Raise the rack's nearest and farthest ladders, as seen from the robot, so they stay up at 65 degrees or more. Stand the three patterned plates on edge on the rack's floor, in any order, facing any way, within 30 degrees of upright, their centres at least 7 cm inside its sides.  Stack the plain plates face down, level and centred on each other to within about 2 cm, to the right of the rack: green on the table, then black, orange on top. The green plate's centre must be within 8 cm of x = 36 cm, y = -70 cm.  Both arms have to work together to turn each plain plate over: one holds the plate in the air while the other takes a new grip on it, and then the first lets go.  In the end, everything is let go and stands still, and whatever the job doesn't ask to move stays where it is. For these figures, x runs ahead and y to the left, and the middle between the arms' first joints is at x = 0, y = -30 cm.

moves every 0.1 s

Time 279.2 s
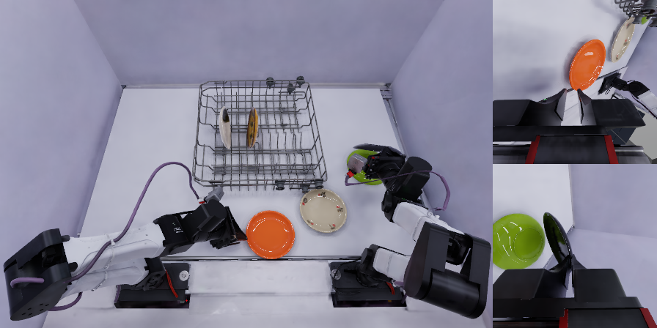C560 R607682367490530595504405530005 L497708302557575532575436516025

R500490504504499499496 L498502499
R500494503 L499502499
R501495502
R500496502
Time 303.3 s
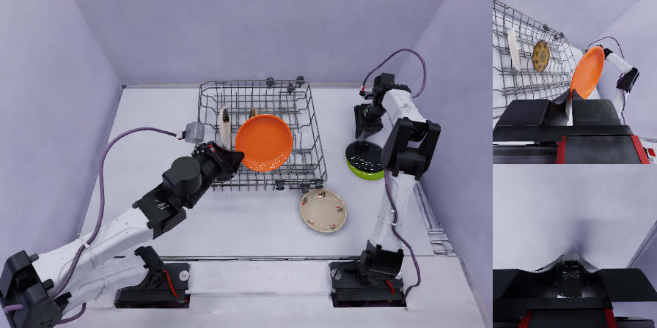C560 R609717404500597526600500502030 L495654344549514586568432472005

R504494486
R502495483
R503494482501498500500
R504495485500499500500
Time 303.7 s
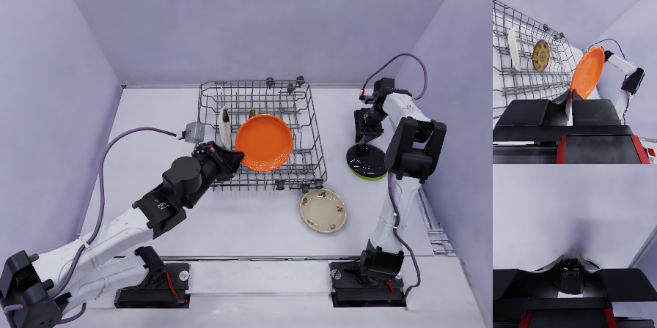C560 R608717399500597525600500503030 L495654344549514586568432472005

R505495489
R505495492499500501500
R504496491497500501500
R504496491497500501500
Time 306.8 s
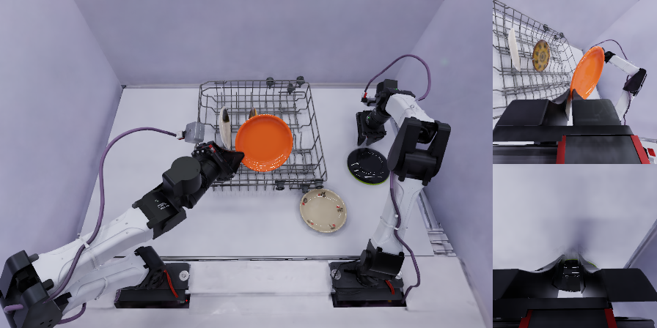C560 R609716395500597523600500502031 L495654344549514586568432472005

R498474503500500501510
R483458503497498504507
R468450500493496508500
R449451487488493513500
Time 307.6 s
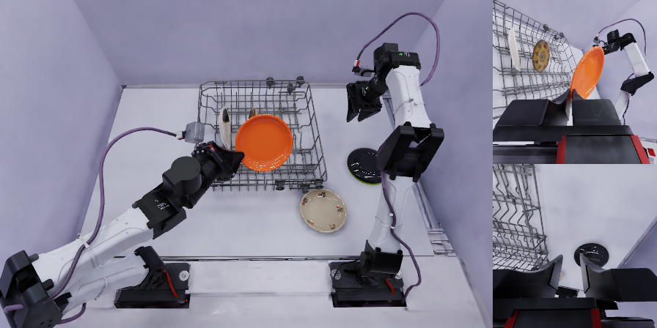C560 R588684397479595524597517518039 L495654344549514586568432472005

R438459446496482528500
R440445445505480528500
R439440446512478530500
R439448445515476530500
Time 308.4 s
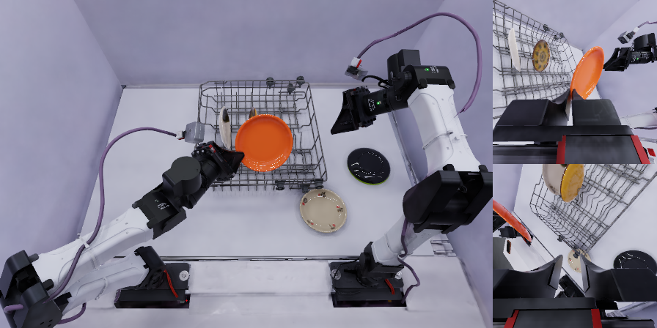C560 R558653362429566526565545561039 L495654344549514586568432472005

R434466462517475529500
R436469482512479524500
R441476497506484519500
R453486506499490514500
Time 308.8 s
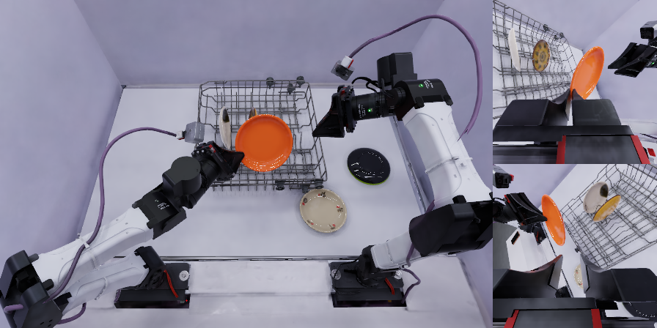C560 R541641354414546520542542581039 L495654344549514586568432472005

R463492509495493510500
R476497510494496507500
R485502509494497505500
R491507506493498504500
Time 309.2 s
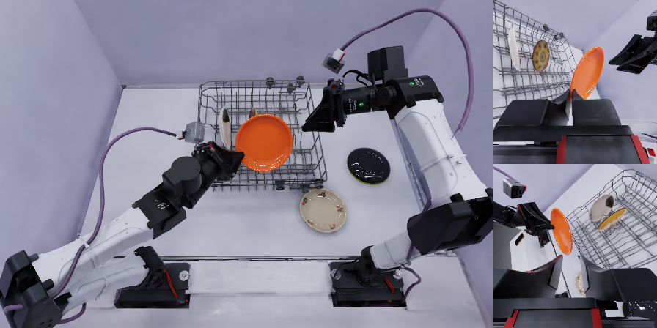C560 R535637355411542519537542583039 L495654344549514586568432472005

R492509505493498504500
R492509505493498503500
R493510505493498503500
R494510504493498502500
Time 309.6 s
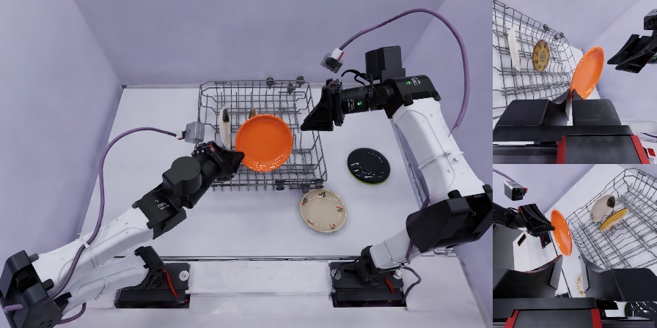C560 R534638356410541517536545582039 L495654344549514586568432472005

R495507502495499502500
R497502499
R499498498
R500499498
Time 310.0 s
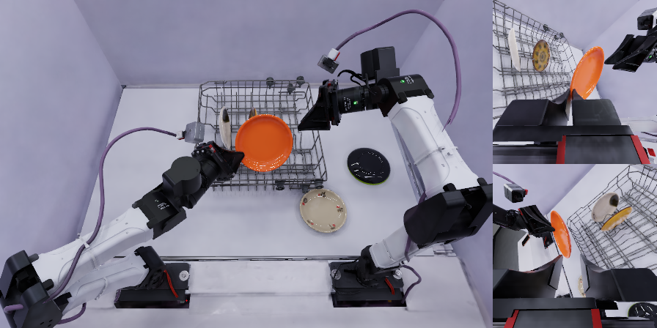C560 R533639357410540515535549580039 L495654344549514586568432472005

R501500498
R501501498
R501501498
R501501498
R501501498
R501501498
hold
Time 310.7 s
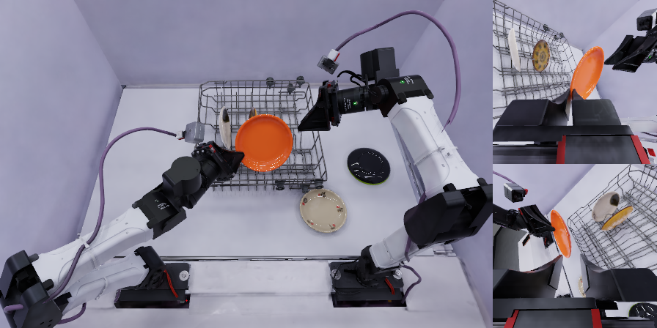C560 R533640357410540514534549580039 L495654344549514586568432472005

hold
hold
hold
hold
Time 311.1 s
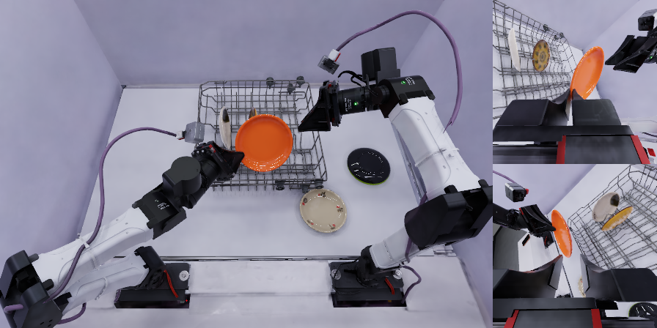C560 R533639356410540515534549580039 L495654344549514586568432472005

hold
R491507500501501498500
R482512499503502496500
R476516499504502495500
R476514502505504494500
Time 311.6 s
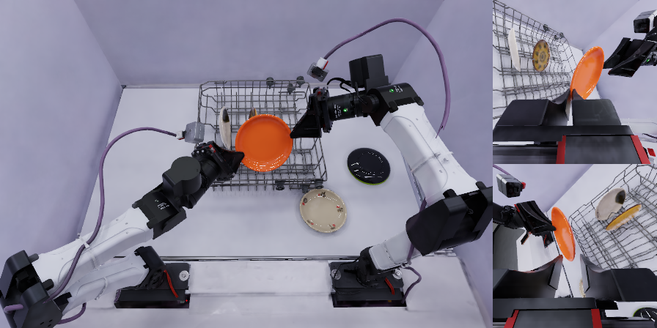C560 R528643354410542513534548581039 L495654344549514586568432472005

R483510507505505495500
R487509510505506495500
R493505510504505497500
R497503509503505498500
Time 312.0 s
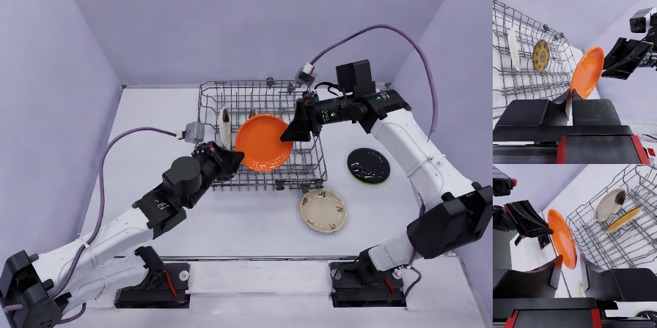C560 R523646354412545515537544582039 L495654344549514586568432472005

R500500507502504498500
R501499506502503499500
R501499505502502499500
R501498504502502499500
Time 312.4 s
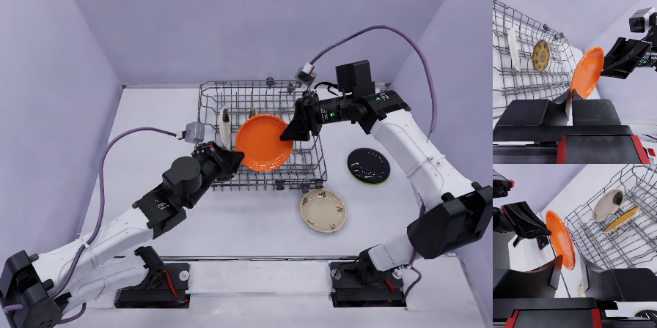C560 R523646354413545517538543582039 L495654344549514586568432472005

R501499504
R501499503
R500498502
R500498501
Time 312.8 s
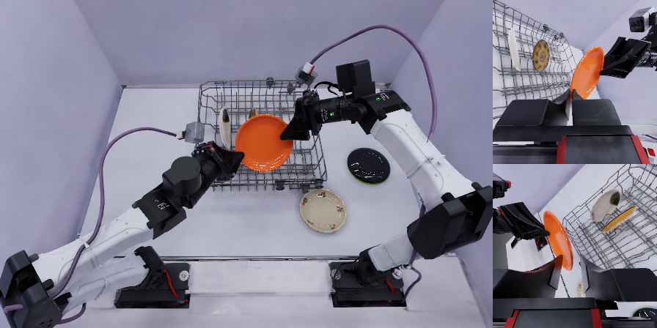C560 R523647355413546519540542581039 L495654344549514586568432472005

hold
R500498500
R500498500
R500498500
R499498500
R500498500
R500498500
R500498500
R499498500
R500498500
hold
hold
R499498500
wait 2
R500500499500500500461
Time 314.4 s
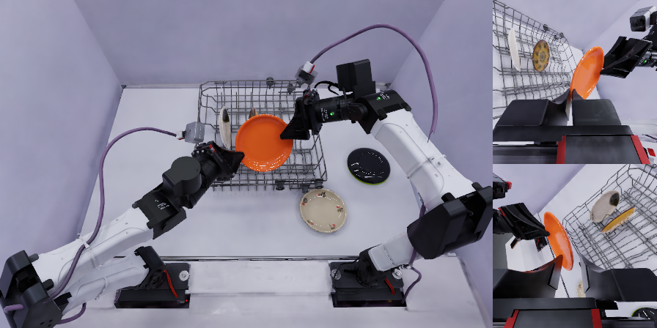C560 R523646355413546519540542582032 L495654344549514586568432472005

R500500499500500500461
R500500499500500500476
hold
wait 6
L500501500500500500521
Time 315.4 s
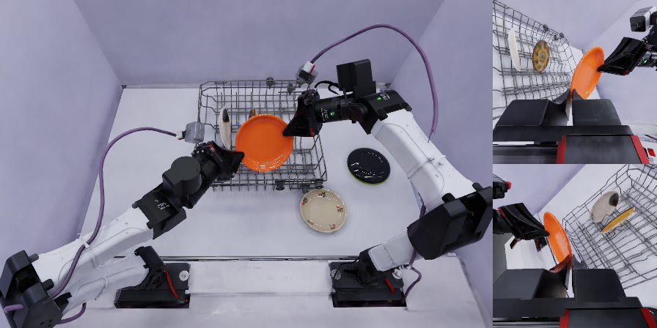C560 R523646356413546520540541582005 L495654344549514586568432472006

L500501500500500500521
L499501500500500500519
L499503500
R500502501 L499503500
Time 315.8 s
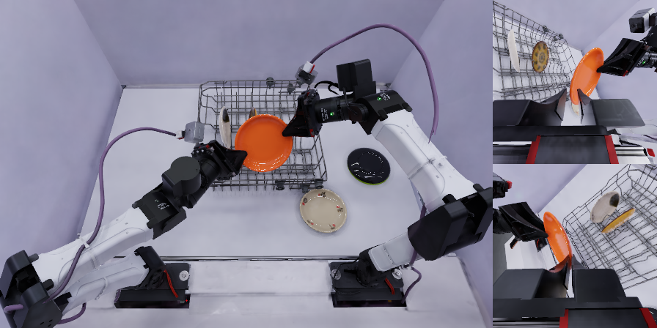C560 R523646355413546520540541582005 L496653344549513586567432472025

R500502501 L499503500
R500502501 L499503500
R500502501 L489498487
R500502501 L480493474
R501502510510501494496 L489503466504508515500
R502502519521502489496 L504521464508515531500
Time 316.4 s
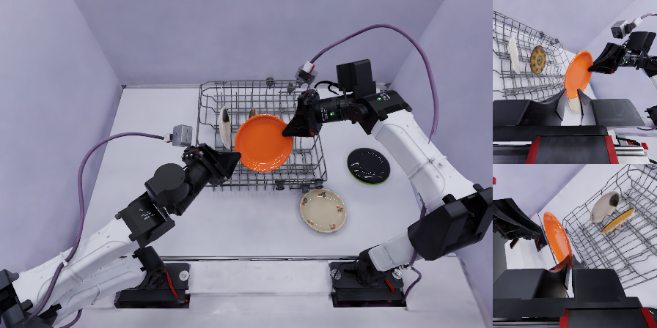C560 R523646355414547520541539582005 L492645337552506585565433465025

R505496532537504480496 L527550475512521547500
R508488543550505473496 L541565484516524557500
R516474551559508468496 L546563488522527557500
R523461558564510465496 L547554488527531554500
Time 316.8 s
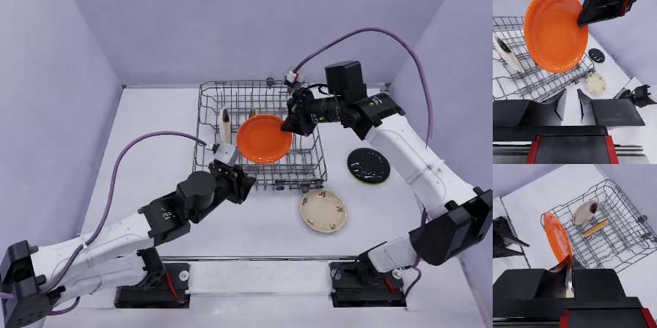C560 R523647362426554539545497589005 L504666331563528573578476442025

R538456569564513463496 L548540485532535547500
R550455578563516461496 L550527485535538541500
R564468584556517461496 L552526482537540537500
R572482584548518462496 L553529479537542535500
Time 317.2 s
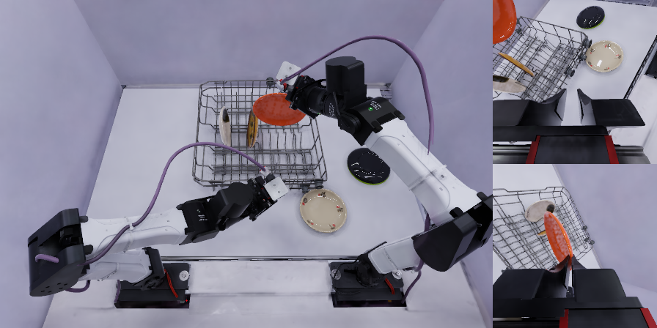C560 R532639380446545571540440569005 L517681325571542557551526418025

R581500579538517464496 L551531476538543533500
R585510575531517467496 L550531473538544531500
R584519565525514470496 L547530473539546528500
R582524556521512472496 L544529472539547526500
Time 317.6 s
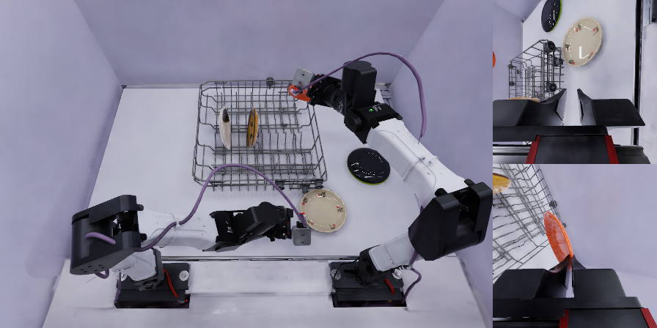C560 R556646398469539587527416547005 L530696316575552540499561421025

R583524543519510474496 L535524479538548523500
R584522535518508475496 L528520484537548520500
R586519520517507476496 L525516494531544515500
R585518510515506477496 L525516501527540512500
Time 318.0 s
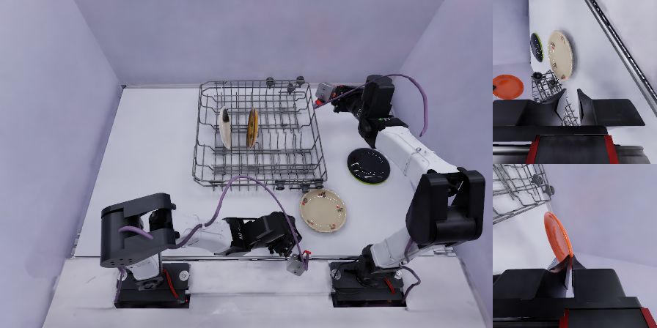C560 R583658406485535592512408537005 L536705312576560524455576453025

R581515491513505478496 L525516505518528507500
R577511477512504480496 L525514506511518503500
R560505455510502485496 L520506500505512500500
R545493438510500490496 L515499498502508498500
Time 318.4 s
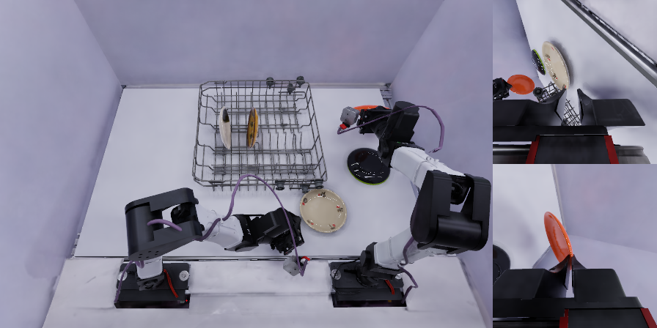C560 R606671395495536593502407537005 L541711314576562518444577470025

R522484428511497496496 L509495497501505498500
R506486427511495500496 L506496498500504498500
R497506441508494502496 L505498498500503499500
R495526455503495503496 L505498498499503499500
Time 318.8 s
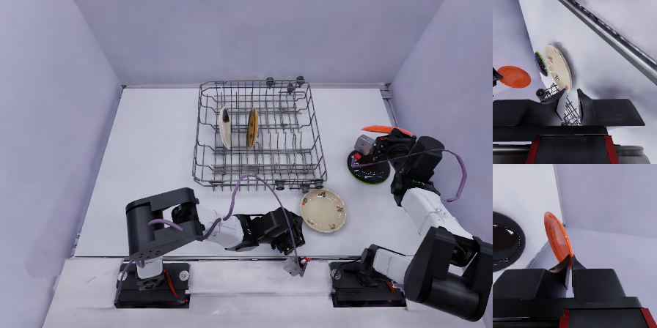C560 R609669372492528596503404528005 L542710314577561517444578472025

R497534477501497502496 L504498498
R500532491 L502500499
R503513500504500498496
R506501503505501497496 L499503500
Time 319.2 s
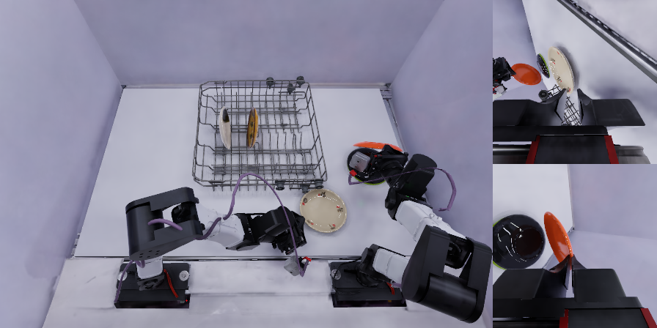C560 R607680367487531594505405532005 L543709314578560515445579472025

R507494503505502497496 L499503500
R507494502504502497496 L499503500
R507497501503503498496 L499502500
R507499500502503498496
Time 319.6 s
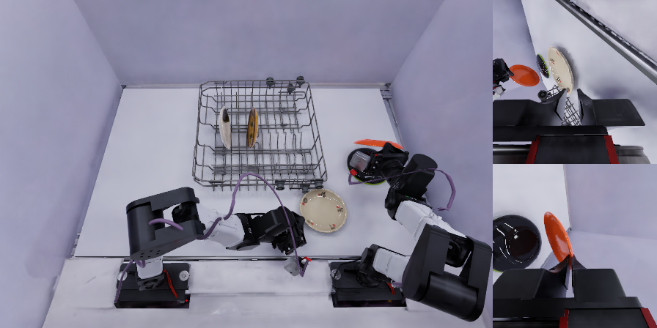C560 R607678368487527595504404528005 L543710314578560515445579472025

R507500500501503498496
R507503499
R506503499
R504502499
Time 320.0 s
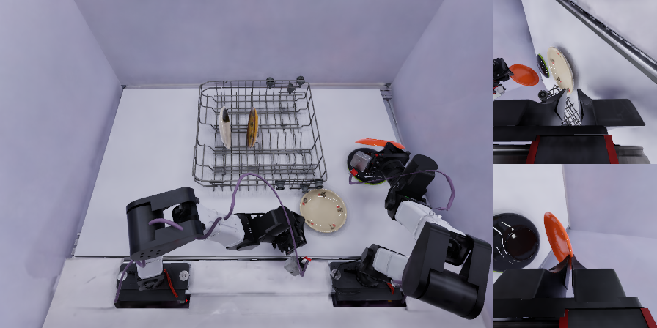C560 R608678368488527596504404527005 L543709314578560515445579472025

R502501500
L499501500
hold
hold
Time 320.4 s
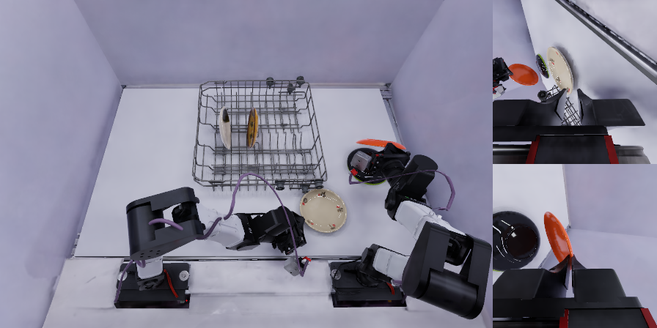C560 R608679368489527596503404528005 L543710314578561515444578472025

hold
R499507499 L508501506501502498500
R499515498500500499496 L516502511501503496500
R499519498500500498496 L520504513501503496500
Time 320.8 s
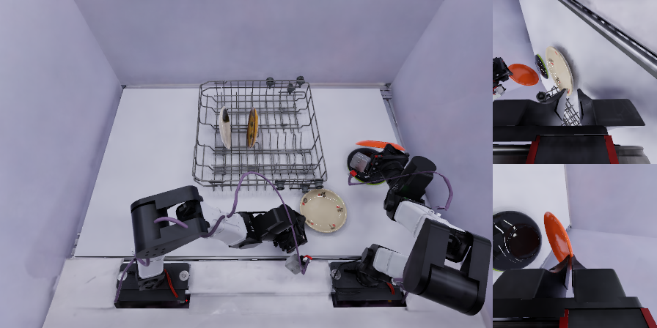C560 R608682367489528595503404529005 L545712316578561515444578472025

R499519498 L521503511501503496500
R499509500502500496496 L518502506501502498500
R498506500503500497496 L514503504500501499500
R498505499 L511502503
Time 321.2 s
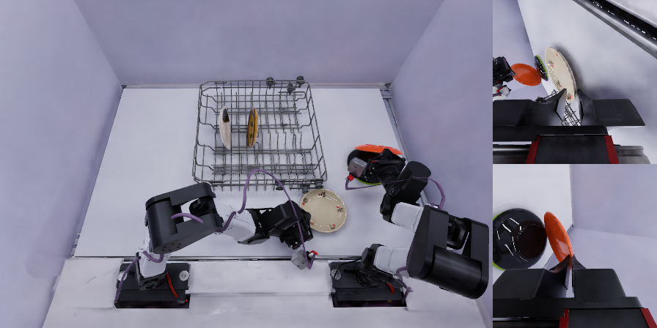C560 R609686367491528596501404528005 L550714319578561514444578472025

R499503499 L507503503
R498502499 L504503502500499500500
R498502499 L503502502
R498502499 L501502501
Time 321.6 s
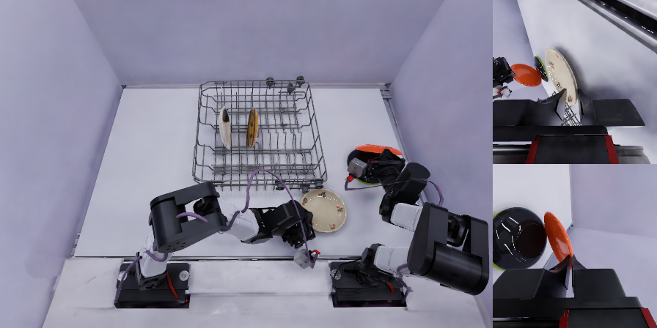C560 R609686367492527596500404527005 L551714319578561514444578472025

R497502499
R498502499
R498502500
R498502500
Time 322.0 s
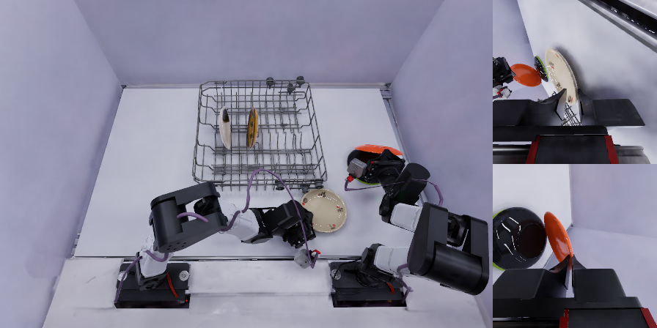C560 R609686367492527596500404527005 L551714319578561514444578472025

R498502500
R498502500
R498502500
hold
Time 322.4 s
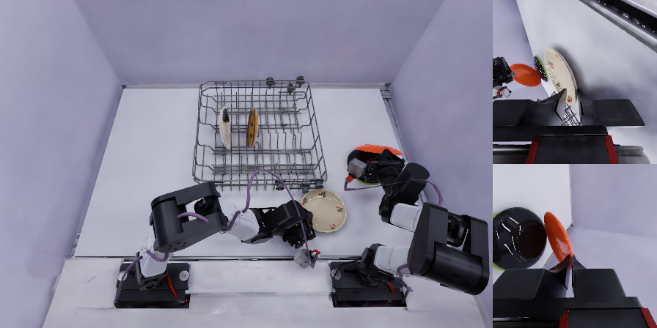C560 R609686367492527596500404527005 L551714320578561515444578472025

hold
hold
L500500500500500499474
L500500500500500499474
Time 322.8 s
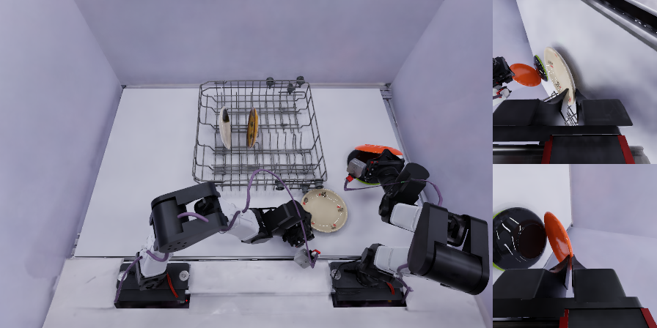C560 R609686367492527596500404527005 L551715320578561515444578472010

L500500500500500499485
L500499499500500499495
L500499500500500499495
L500499500500500499495
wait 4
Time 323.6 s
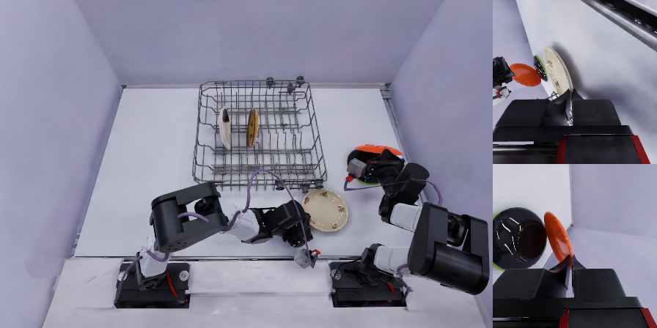C560 R609686367492527596500404527005 L551715320578561515444578472005

R501502497495500503540 L501498495
R502502495491499505540 L501498491
R501505490486499506535 L501493484501501498495
R500501488485499504500 L501487478501501497495
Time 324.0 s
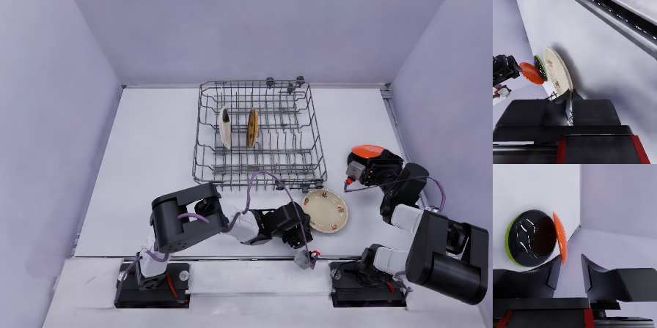C560 R608690364490537592504407537045 L551715318578560515445579472005

R501507486483499503500 L499481470502501496495
R501518483479499503500 L497475467502500495495
R502530481478500503500 L490471469502499495495
R502536481478500503500 L486469474502498494495
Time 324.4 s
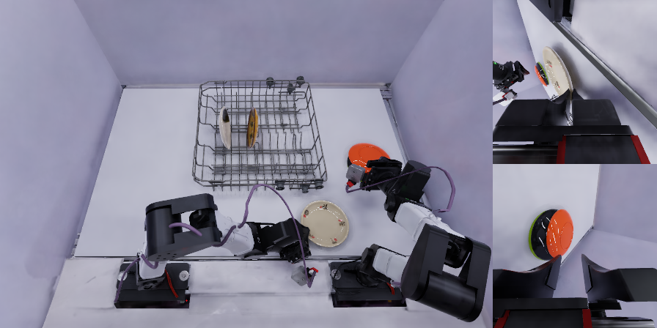C560 R606696359487553584506416554046 L548714307579560514444579474005

R502533484482501502500 L483458486501497494495
R504529488484501502500 L483449495501497495495
R506518494490501500500 L482440500501497496495
R506509499494501500500 L479439500
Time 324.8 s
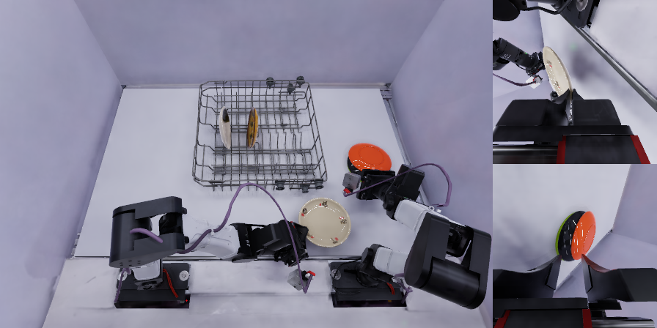C560 R605708354485566574508427568046 L545698305583554516451583474005

R507500500 L481441499497496501495
R507494499 L485441499495493503496
R506491493 L492432497491490503496
R505490486 L495420495489488502495
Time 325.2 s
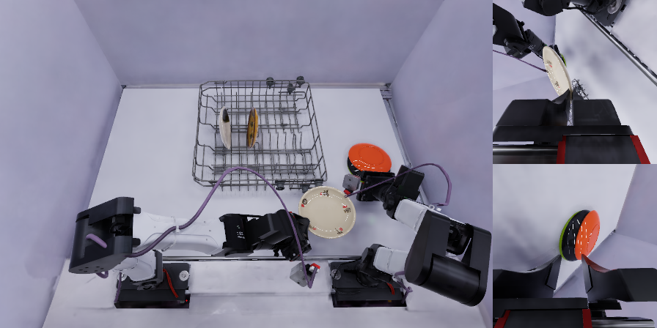C560 R606708353486567573508428569046 L543679305583553518454583467005

R502484481 L490415490486486501495
R499484476 L483415489484484502495
R498476491497499502500 L470423499479478502496
R498469507495499503500 L461428510475473502495
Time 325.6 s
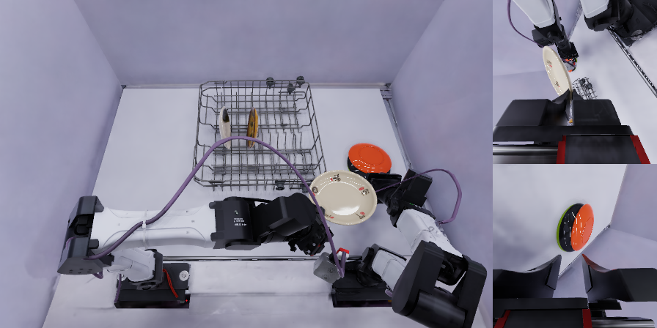C560 R607702349489566574507426567046 L544650302584551521465579449005

R498474527493499504500 L453443533468465500495
R500477542494499503500 L449456550463459498496
R500490537494501502500 L450479570459455496496
R501497528494503502500 L455499573457456494496
